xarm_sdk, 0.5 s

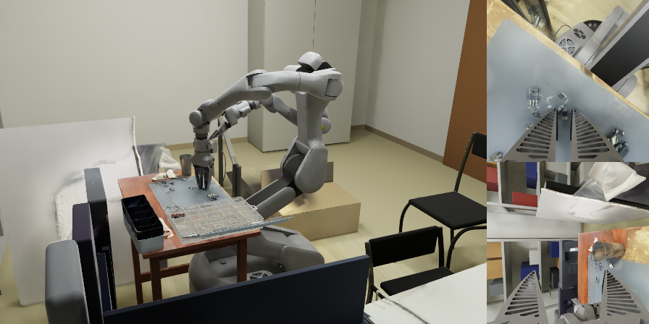R 431 -244 241, 93 1 -38, -38 -3 -93, 119. L 500 -49 11, 0 0 -100, -62 78 0, 24. Camera 949 1755 809, -32 -88 -34, -94 34 0
right.set_servo_cartesian([430.8, -243.6, 241.3, -112.1, -1.2, -88.8])
right.set_gripper_position(844)
left.set_servo_cartesian([500.1, -49.1, 11.4, 179.9, -0.1, -141.5])
left.set_gripper_position(169)

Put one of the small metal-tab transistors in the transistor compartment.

left.set_servo_cartesian([499.8, -48.8, 23.3, 179.9, -0.1, -140.6])
left.set_gripper_position(4)
